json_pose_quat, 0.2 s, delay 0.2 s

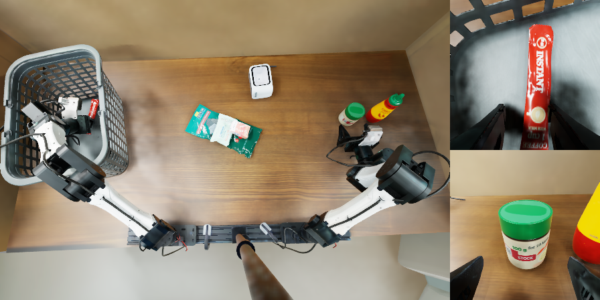R 386 -471 47, 98 3 -19, 3 -100 -2, 98. L 443 605 46, 56 1 -83, -4 -100 -5, 45. Camera 43 34 905, 29 1 -96, -2 -100 -2
{"right": {"position": [0.386, -0.471, 0.047], "rotation": [0.014, -0.772, -0.005, -0.636], "gripper": 0.098}, "left": {"position": [0.443, 0.605, 0.046], "rotation": [0.015, -0.955, 0.028, -0.294], "gripper": 0.045}}

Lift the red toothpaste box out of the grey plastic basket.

{"right": {"rotation": [0.015, -0.772, -0.005, -0.636]}, "left": {"position": [0.442, 0.597, 0.036], "rotation": [0.004, -0.956, 0.033, -0.293], "gripper": 0.046}}
